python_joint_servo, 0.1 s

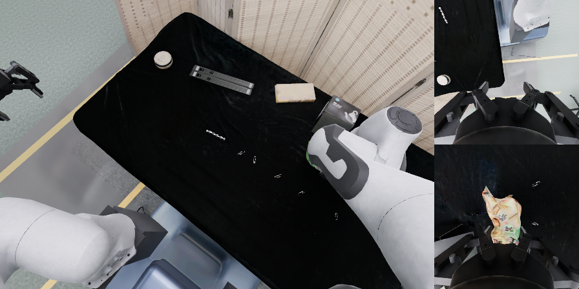R joints 6 25 0 -117 0 141 55, 593 -187 84, -1 0 -100, -100 7 1, 65. L joints 19 -49 36 -149 27 104 90, 157 553 314, 0 0 -100, -99 14 0, 85. Camera 207 -15 821, 29 21 -93, 60 -80 0
right.servo_j([0.106, 0.432, -0.001, -2.037, -0.009, 2.458, 0.964])
right.gripper.move(0.065)
left.servo_j([0.328, -0.856, 0.635, -2.601, 0.477, 1.818, 1.576])
left.gripper.move(0.085)

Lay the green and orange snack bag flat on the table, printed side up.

right.servo_j([0.106, 0.422, 0.002, -2.047, -0.007, 2.467, 0.964])
